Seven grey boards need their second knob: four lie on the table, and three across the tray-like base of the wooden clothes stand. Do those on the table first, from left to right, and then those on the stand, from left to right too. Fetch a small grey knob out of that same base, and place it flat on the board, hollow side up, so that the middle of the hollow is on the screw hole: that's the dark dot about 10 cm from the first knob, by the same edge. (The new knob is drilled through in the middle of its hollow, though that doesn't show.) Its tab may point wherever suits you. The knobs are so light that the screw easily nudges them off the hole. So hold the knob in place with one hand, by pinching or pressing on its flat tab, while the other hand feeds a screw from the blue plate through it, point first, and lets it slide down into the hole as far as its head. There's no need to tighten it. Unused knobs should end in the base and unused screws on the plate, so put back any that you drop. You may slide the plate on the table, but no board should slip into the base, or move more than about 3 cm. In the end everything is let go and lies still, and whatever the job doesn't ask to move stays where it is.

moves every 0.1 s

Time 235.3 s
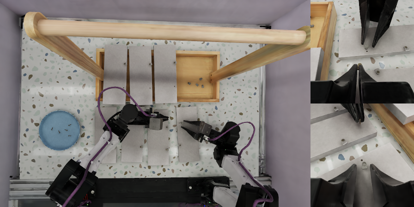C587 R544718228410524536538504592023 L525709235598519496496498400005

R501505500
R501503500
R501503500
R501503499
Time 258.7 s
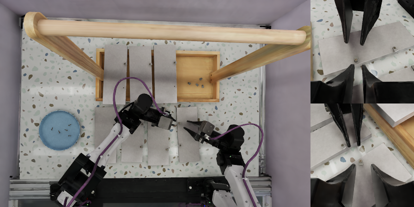C587 R546710229417535543549510586026 L533711230593520470471493405015

R489465523477518503500 L492464504504499499500
R490467527472523503500 L491466505505499499500
R492470528470528503500 L487468510508495501500
R494471528469532504500 L482469516511492503500
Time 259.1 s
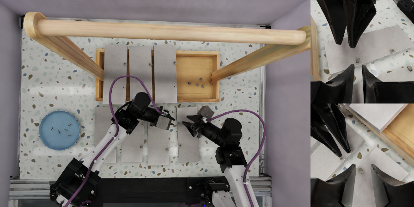C587 R544703236429551549567529568026 L531704232594521472472496404015

R496474527469535504500 L473471523515487507500
R498479525468537504500 L465475528518483511500
R499481524470539504500 L453482530520479516500
R500482522472540504500 L443491530521477520500
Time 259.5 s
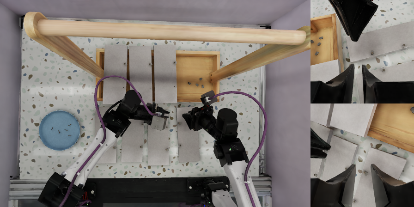C587 R544699241450569552587541529026 L523695241595529490486511402015

R501482521475542503500 L432502524519477525500
R501482522477543503500 L426508521518478528500
R503483522480544501500 L421513513516481530500
R504484522483545500500 L418515507514483532500
